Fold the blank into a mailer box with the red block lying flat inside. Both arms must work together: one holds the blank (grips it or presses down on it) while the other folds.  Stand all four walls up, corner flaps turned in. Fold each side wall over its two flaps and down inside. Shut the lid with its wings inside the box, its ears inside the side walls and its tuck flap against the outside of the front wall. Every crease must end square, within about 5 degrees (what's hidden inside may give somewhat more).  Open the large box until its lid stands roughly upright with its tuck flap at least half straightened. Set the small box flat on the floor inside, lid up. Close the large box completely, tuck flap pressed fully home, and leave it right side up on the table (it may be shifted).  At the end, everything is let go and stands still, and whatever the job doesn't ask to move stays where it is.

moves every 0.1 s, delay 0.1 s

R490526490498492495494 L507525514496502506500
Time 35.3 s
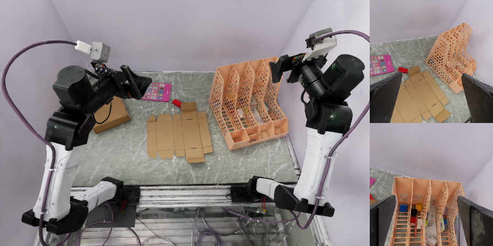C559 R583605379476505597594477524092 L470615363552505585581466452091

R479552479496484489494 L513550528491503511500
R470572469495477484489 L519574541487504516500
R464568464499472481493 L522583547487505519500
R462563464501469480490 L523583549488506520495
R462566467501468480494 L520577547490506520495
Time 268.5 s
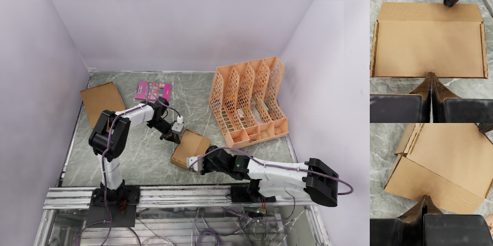C559 R526724334439572534491452587000 L504721355578552464460497408000

L499503501
R501502499 L499503501
R502502499 L499503501
R502502500 L499503501
R502502500 L499503501
L499503501
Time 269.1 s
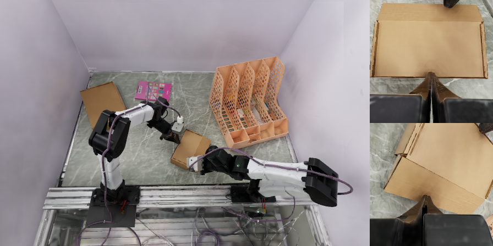C559 R526724334439572534491451587000 L504721355578552464460497408000

L499503502
L499503501
L499503501
L499503501
R498502501 L499503501
R496504502 L499503501
R495505503501500501500 L499503501
R494505504 L499503501
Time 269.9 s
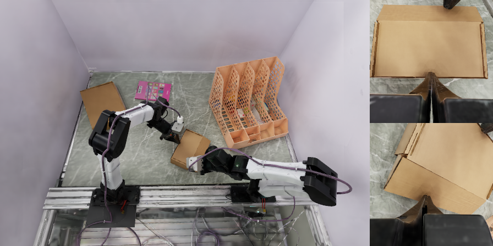C559 R526725334440572534491452587000 L504721355578552464460497408000

R493503505502500503500 L499503501
R492501505502500503500 L499503501
R500500500500500500500 L499503501
R500500500 L499503501
L499503501
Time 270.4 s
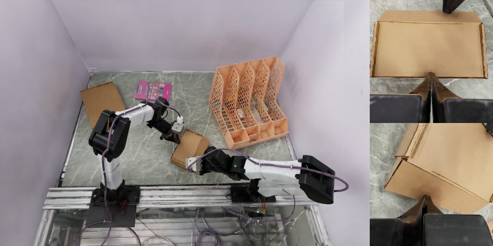C559 R525727335440572534491452587000 L504721355578552464460497408000

L499503501
L499503501
R504495500495505503500 L499503501
R508492501491511506500 L499503501
R510490502486516509500 L499503501
R510490501483518510500 L499503501
R508495502481519509500 L499503501
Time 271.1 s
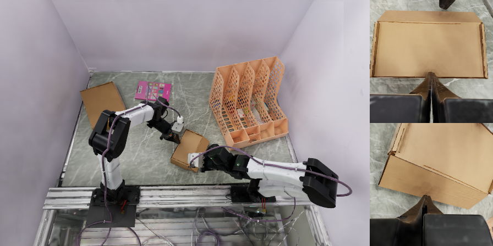C559 R527725336439571536502457590000 L504721355578552464460497408000

R505496503480519509500 L499503501
R501495505479518510500 L499503501
R498492506480518511500 L499503501
R497492507480518511500 L499503501
R496492506480518511500 L499503501
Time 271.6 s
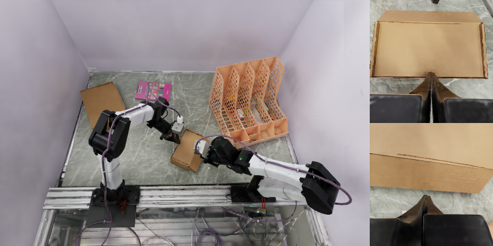C559 R532726340442573535528478593000 L504721355578552464460497408000

R496492507479518511500 L499503501
R497492507479518511500 L499503501
R497492507480518511500 L499503501
R496492507480518511500 L499503501
R496492507480518511500 L499503501
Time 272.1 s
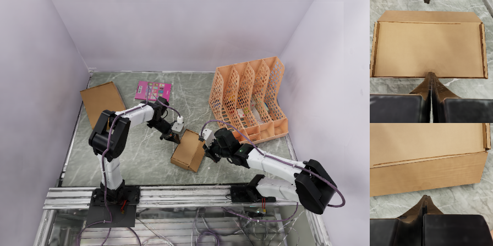C559 R533726344443575533549500587000 L504721355578552464460497408000

R496491508480518511500 L499503501
R496491508480518511500 L499503501
R496491508480518511500 L499503501
R496492507481517511500 L499503501
R495492507482517511500 L499503501
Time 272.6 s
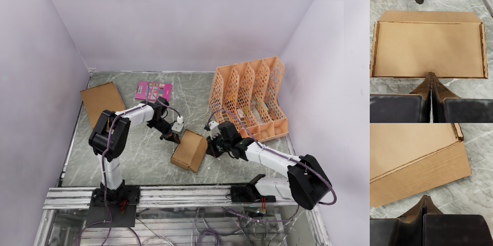C559 R535726348443577530569525568000 L504721355578552464460497408000

R494492505486513509500 L499503501
R493493506487512509500 L499503501
R492493508488512509500 L499503501
R493494510488513509500 L499503501
R491492509492509507500 L499503501
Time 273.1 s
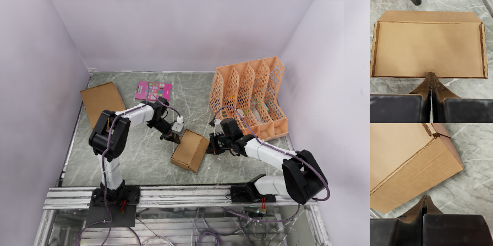C559 R536728350443577526577540549000 L504721355578552464460497408000

R490489509496505506500 L499503501
R490487508499502505500 L499503501
R491487508501501505500 L499503501
R491489507501500504500 L499503501
R492489507501500504500 L499503501
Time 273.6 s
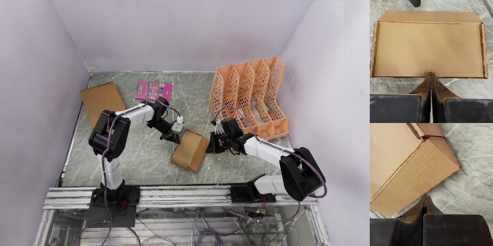C559 R536728351442578526579545541000 L504721355578552464460497408000

R493490506501500503500 L499503501
R495494504 L499503501
R498498501 L499503501
L499503501
L499503501
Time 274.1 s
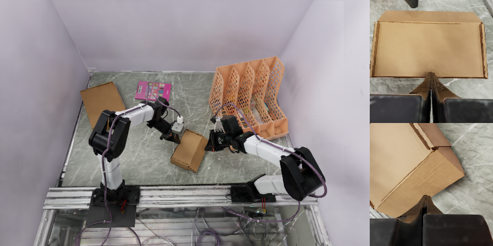C559 R534725352440575526578547542000 L504721355578552464460497408000

L499503501
L499503501
R499503500501499499500 L499503501
R497505501 L499503501
R496507502502498499500 L499503501
R495507502503498499500 L499503501
R494506503506496499500 L499503501
R493506503508495500500 L499503501
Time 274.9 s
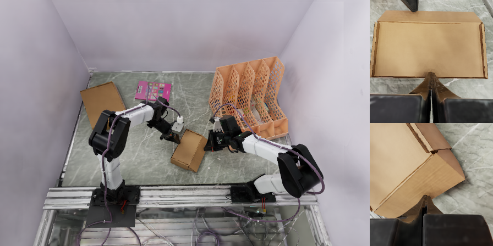C559 R533726353440575526577547542000 L504721355578552464460497408000

R495507503508495500500 L499503501
R496510502510495499500 L499503501
R496512499510494498500 L499503501
R498513497509495497500 L499503501
R501512497507496497500 L499503501
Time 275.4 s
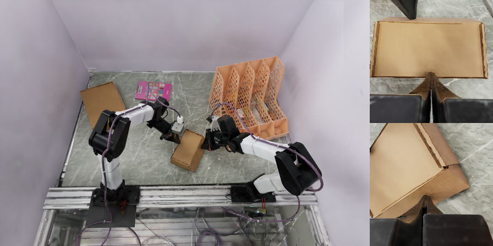C559 R529726355436571529573546550000 L504721355578552464460497408000

R504511497505498497500 L499503501
R505511496503499497500 L499503501
R506511495502499496500 L499503501
R506511495501499496500 L499503501
R505510495501499496500 L499503501
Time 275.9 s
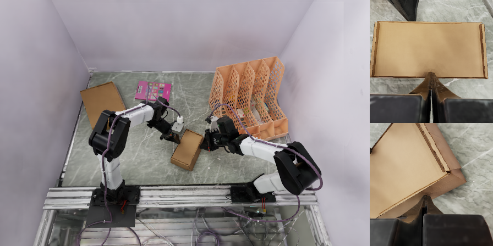C559 R528727355435569531573543553000 L504721355578552464460497408000

R503506497 L499503501
R502503498 L499503501
L499503501
L499503501
L499503501
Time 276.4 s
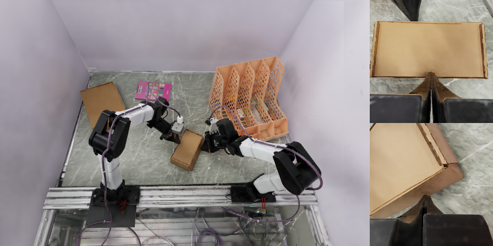C559 R529729354437571532573541555000 L504721355578552464460497408000

L499503501
R497499501501500502500 L499503501
R494500503503500503500 L499503501
R493500503504499503500 L499503501
R491499504504499504500 L499503501
R490498505505499504500 L499503501
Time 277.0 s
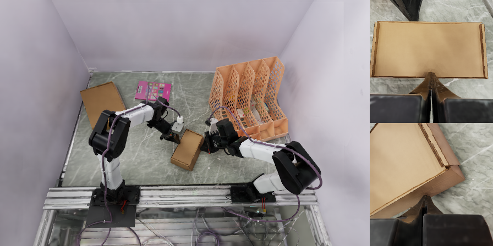C559 R528729355436569533572540556000 L504721355578552464460497408000

R492497505504499504500 L499503501
R494498504503500503500 L499503501
R496498503 L499503501
R497498502 L499503501
R497499501 L499503501
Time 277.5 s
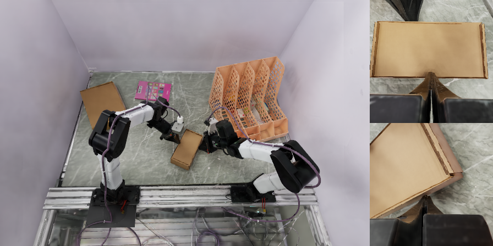C559 R527729356434566535571540558000 L504721355578552464460497408000

R498499500 L499503501
L499503501
L499503501
L499503501
L499503501
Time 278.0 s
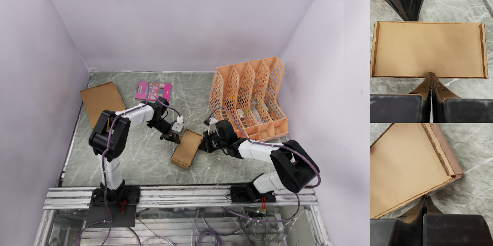C559 R526729356433566535570540559000 L504721355578552464460497408000

R498500500 L498503502
R498500501 L497503502
R497499501 L496503502
R496498502 L497503502
R496497502 L497503502
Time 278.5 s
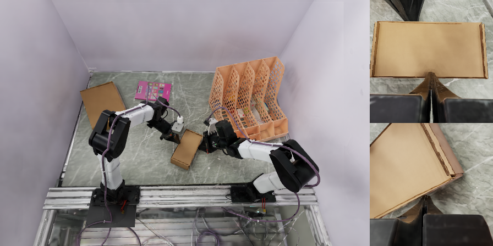C559 R526729356434566535571540558000 L504721355578552464460497408000

R496497502 L497503502
R496496503 L497503502
R497496503 L497503502
R497496503 L497503502
R497496503 L497503502
R497495503 L497503502
R497496503 L497503502
R497496503 L497503502
R497496503 L497503502
R497495503 L497503502
R497495503 L497503502
R497495503 L497503502
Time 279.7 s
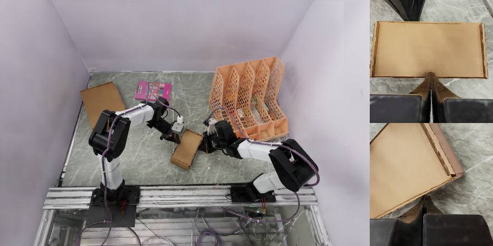C559 R526730355434567535571540557000 L504721355578552464460497408000

R497496503 L497503502
R497496503 L497503502
R497496502 L497503502
R497496502 L497503502
R498496502 L497503502
R498496502 L497502502
R498496502 L497502502
R498496502 L497503502
R509494497 L497502502
R520492491 L497502502
R525481487 L491489504
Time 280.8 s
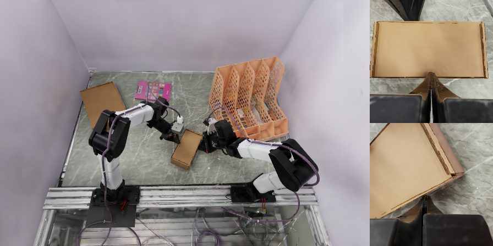C559 R526730356434567535571540557000 L504721355578552465460497408000

R530476481 L485475507
R526482473492500496500 L477467518502486504500
R523489471484503494500 L471459528500471505500
R515489474480505495500 L466457534500458507500
R512487477478508496500 L467454540500451507500
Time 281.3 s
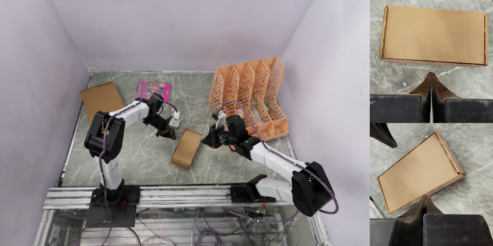C559 R529710356428556540567542562000 L497717360579557475473496404000

R510486477477509497500 L469457545500448507500
R509485477476510497500 L468463548499445506500
R510498478479508496500 L463467550499444506500
R512512478482506494500 L459468551499442506500
R514524480485505493500 L450470554501445505514
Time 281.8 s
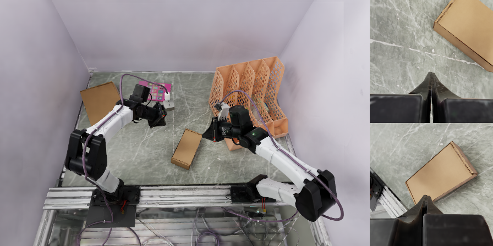C559 R527695355427556539568552552000 L485706375572566522533496406000

R514527482487504492500 L442472556502449503509
R513524485489503493500 L431473561505453501520
R513523486490503493500 L424475565507456499510
R513522488492503493500 L421482565507459499520
R511519490493502494500 L421486564506462499513
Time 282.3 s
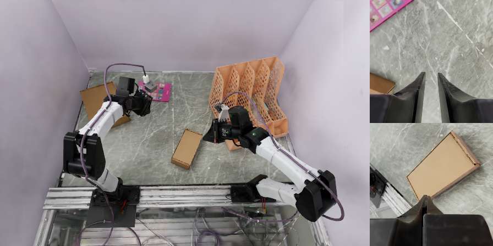C559 R528696352429561536570554547000 L460703392543572555580497440022

R509516492495502495500 L422484563507463500521
R506512495496501497500 L421481564508464500513
R503507498 L420479563509464501521
L419479563509463501513
R499499502 L418480561509463501521
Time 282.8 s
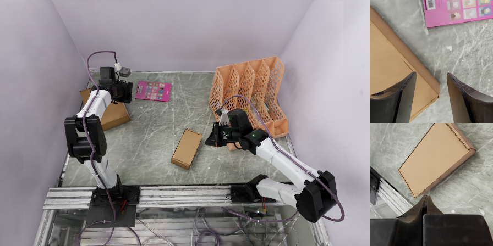C559 R531701350433566533573553543000 L430707413514573567598498481052

R499499502 L417480560508463501513
R499499502 L418482557508462502520
R499499502 L419484553507462502512
R499499502 L429493544506468502509
R499499502 L437500537505474501500
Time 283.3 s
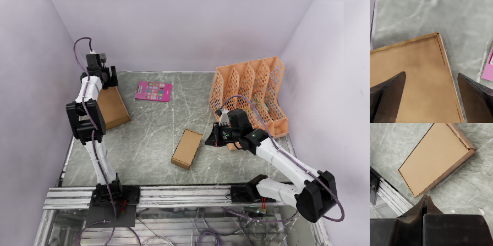C559 R531701350433566533573553543000 L403708433485570570598500520079

R499499502 L444507531505479501500
R499499501 L448508531505482502500
R499499501 L463498520505487502500
L477487510505491502500
L488478500504494501500
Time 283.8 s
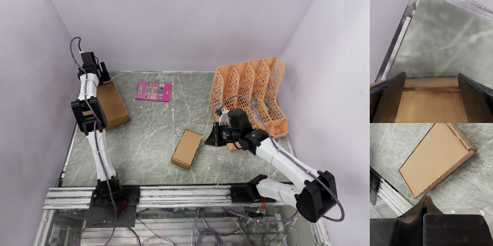C559 R531701350433566533573553543000 L384719448468568566590501543080

L490470502506496502500
L491469502506497502500
L491469503506497502500
L492471503506497502500
L493474502505498502500
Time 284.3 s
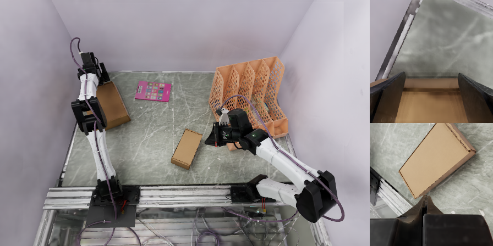C559 R531701350432566534573553543000 L383719448466568564589501546080

L494481500504499501500
L497484500503499501500
L499485500
L501490501
L502497501
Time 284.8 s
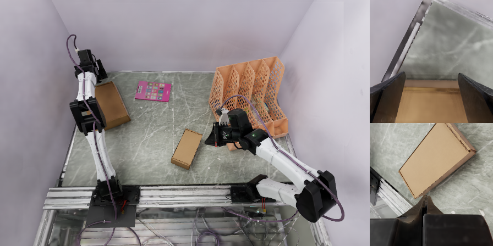C559 R531701350432566533573553543000 L380714448463566566588501548080

L502503501
L502506501
L502506501
L502506501
L502505501
L501505500
L500505500
L500505500
L500505500
L500505500
L500505500
L500505500
L500517503498501499500
L499529505496501498500
L499540506494501497500
L500547505493502496500
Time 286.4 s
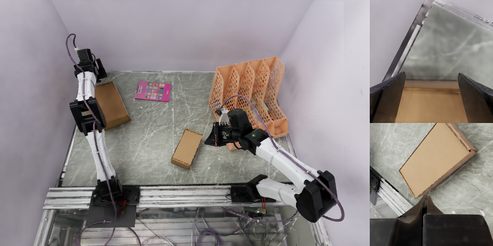C559 R531701350432566533573553543000 L380714449463565566588500548080

L508541490490502495500
L514529477489503494500
L519516466489503494500
L524511456487504494500
L529512451485505494500
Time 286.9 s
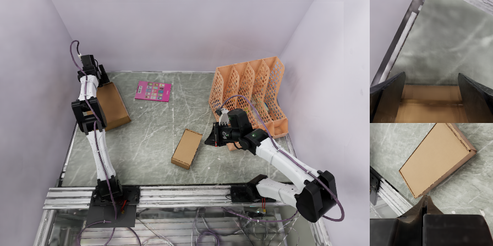C559 R531701350432566533573553543000 L381724446466570562587500548080

L532513453485507494500
L538511458485510494500
L543510460484513494500
L548509461484516494500
L550509460483518494500
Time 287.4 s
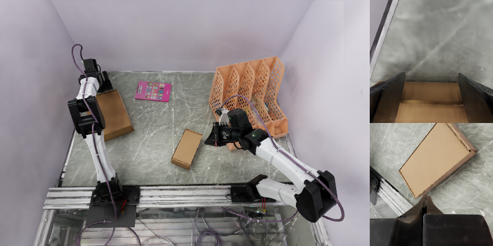C559 R531701350432566533573553543000 L390725434472578556590500544080

L550507459483518495500
L549504459484518495500
L548503459484518496500
L548502459485518497500
L547501460486518497500
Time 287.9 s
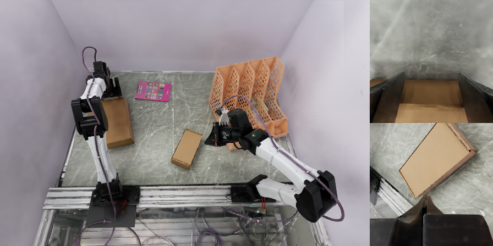C559 R531701350432566533573553543000 L406727424485586548596501528080

L546501460486518498500
L533500468488514498500
L530500469489513498500
L527500470489511498500
L527499469489511498500
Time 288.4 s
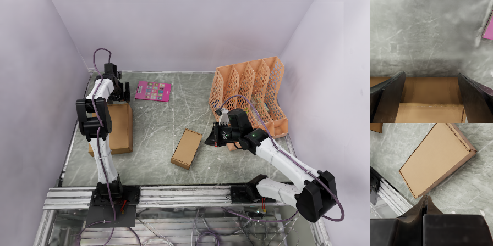C559 R531701350432566533573553543000 L419728417493591541599502513080

L523498473491510498500
L521498475492509498500
L517497477493508498500
L516496478493508499500
L517496478493508498500
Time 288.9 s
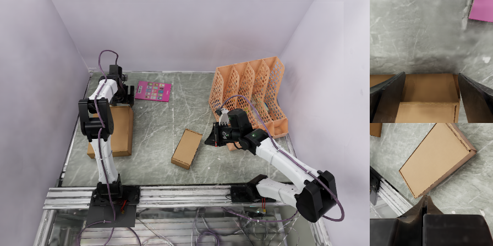C559 R531701350432566533573553543000 L424728413496593537600502506080

L517497478493507498500
L516497478493507498500
L516497478493506498500
L515497479493506498500
L513497480494505498500
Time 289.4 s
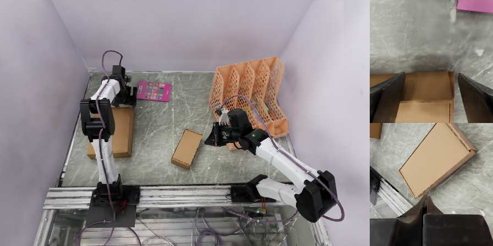C559 R531701350432566533573553543000 L428728411498594534600502501080

L510497482494505498500
L507496483495504498500
L507496484495504498500
L506496484495503498500
L506496484495503498500
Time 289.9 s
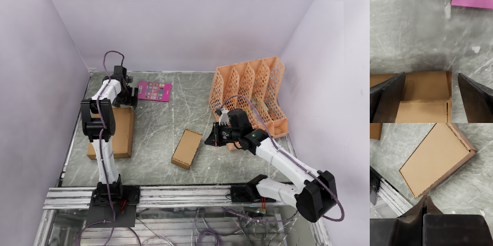C559 R531701350432566533573553543000 L429728410498594533600502499080

L506497486496503499500
L505498490497502499500
L503500495
L501501498
hold
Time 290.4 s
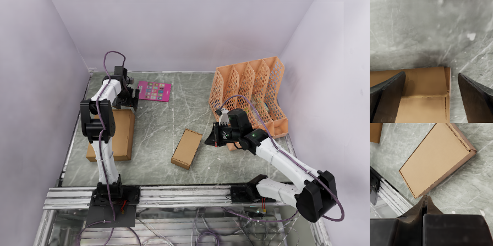C559 R531701350432566533573553543000 L431727406501595530600500497080

hold
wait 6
L493483504500494500476
L486465507499488499476
L474461502498488498461
L462468496498490497477
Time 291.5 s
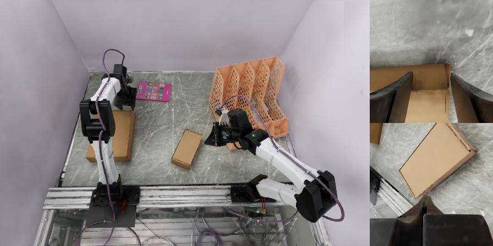C559 R531701350432566533573553543000 L431722407501595530600500499054

L454487481493493496484
L466495480493497497500
L470491483495500497483
L471488486497502496483
L466485484498503495488
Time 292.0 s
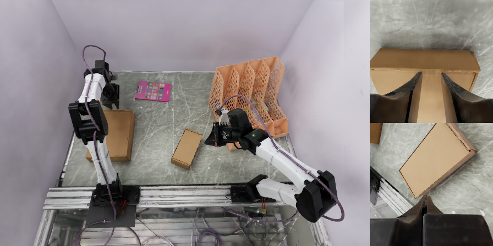C559 R531701350432566533573553543000 L417717402501597524599497510030

L470486490500502497500
L468488486500502497493
L471490483499503496493
L468490479499504495495
L474490484500503496500
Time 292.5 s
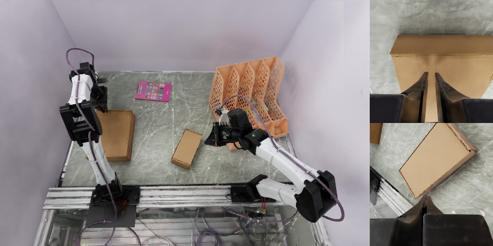C559 R531701350432566533573553543000 L406716394507598518599491509012

L471490482500502497495
L472491481499503496495
L468491477499504495500
L474491482499503496500
L474501482500502497496
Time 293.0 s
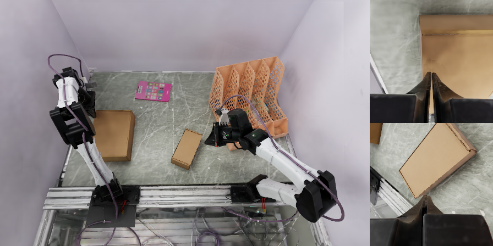C559 R531701350432566533573553543000 L394715385513598515599486509004

L478512483499503497500
L487525485499504497500
L493533488500503498500
L504529496
L514519505504502501500
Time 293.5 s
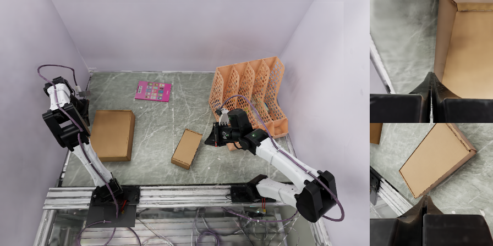C559 R531701350432566533573553543000 L389723376517598509598482509000

L521505513507504502500
L527497517507506502500
L530494518506507501500
L528496515504506500500
L524499510503504500500
